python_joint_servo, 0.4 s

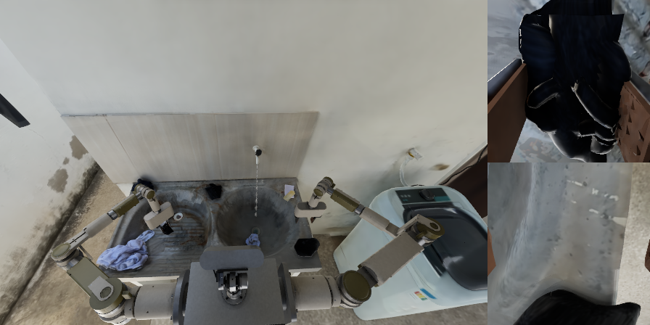R joints -1 26 -107 89 89 44, 394 -402 99, 0 0 -100, -2 -100 0, 84. L joints 10 32 -91 89 -89 102, 413 416 22, -17 -3 -98, 70 -71 -10, 39. Camera -111 -14 1163, 68 -4 -74, -5 -100 1
right.servo_j([-0.012, 0.446, -1.871, 1.561, 1.559, 0.764])
right.gripper.move(0.084)
left.servo_j([0.177, 0.567, -1.587, 1.548, -1.548, 1.774])
left.gripper.move(0.039)

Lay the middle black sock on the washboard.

left.servo_j([0.266, 0.534, -1.606, 1.601, -1.476, 1.786])
left.gripper.move(0.000)
